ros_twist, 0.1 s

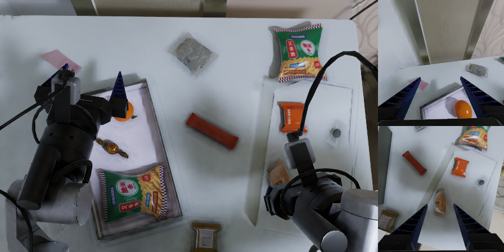R 332 -147 66, 46 15 -88, 31 -95 0, 69. L 534 232 107, 95 -12 -28, -13 -99 -3, 103. Camera 189 38 913, 28 0 -96, 2 -100 0

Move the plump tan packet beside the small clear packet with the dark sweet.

right_twist: {linear: {x: 0.010, y: -0.002, z: -0.076}, angular: {x: 0.01, y: -0.03, z: 0.01}}
right_gripper: {position: 0.067}
left_twist: {linear: {x: 0.000, y: 0.000, z: 0.000}, angular: {x: 0.00, y: 0.00, z: 0.00}}
left_gripper: {position: 0.103}
